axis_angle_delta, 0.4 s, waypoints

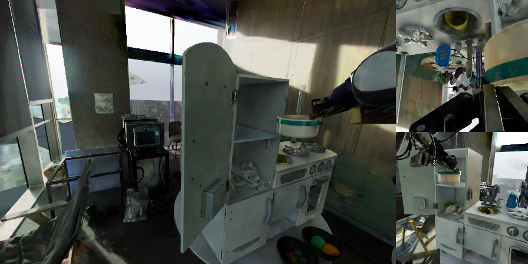R 359 -100 702, 77 -30 -56, 36 93 -1, 5. Camera 47 490 759, 87 -43 -23, -44 -90 3

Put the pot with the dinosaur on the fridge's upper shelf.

position: 2.5 5.9 -0.8; rotation: 0.64 -0.20 0.74 3.1; gripper: 0.0
